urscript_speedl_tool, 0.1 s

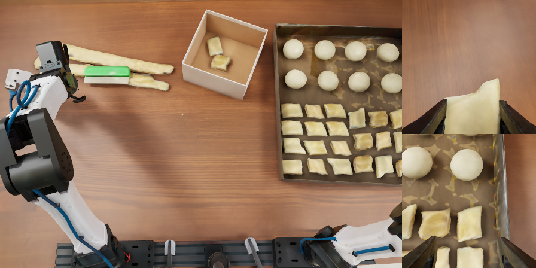R 549 795 287, 0 77 64, 100 0 0, 51. L -452 861 367, -70 71 11, 13 -3 99, 39. Camera 919, -1 96 29, 100 1 0

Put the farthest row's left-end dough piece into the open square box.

speedl(in_tool([0.000, 0.000, 0.000, 0.00, 0.00, 0.00]), a=5) # right
rq_move(113) # right
speedl(in_tool([-0.001, 0.027, -0.084, -0.07, 0.02, -0.01]), a=5) # left
rq_move(153) # left
